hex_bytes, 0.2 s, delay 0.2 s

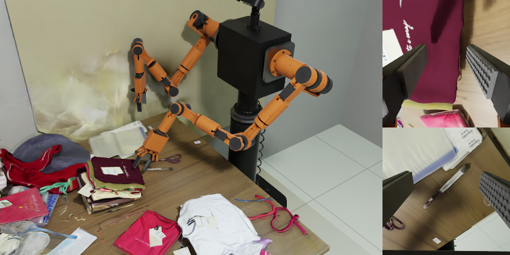R -260 1158 1882, 0 100 0, 19 0 98, 72. L -233 1220 1467, -51 84 -19, 79 55 27, 46. Camera 1321, 0 56 83, 100 0 0

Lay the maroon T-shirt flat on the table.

80080080080080080001C7FF8058408027F0800FFF
